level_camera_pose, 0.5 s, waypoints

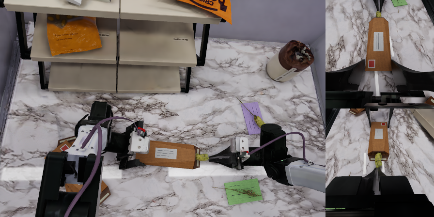R 291 838 157, -94 33 5, 4 -2 100, 5. L 66 840 173, 91 40 -6, -7 0 -100, 80. Camera 858, 14 92 35, 99 -15 0
R573710289406533505504498600005 L516710293591540494493500400080

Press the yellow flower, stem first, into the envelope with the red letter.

R564709291404529507506498600005 L517710295591542494493502400067
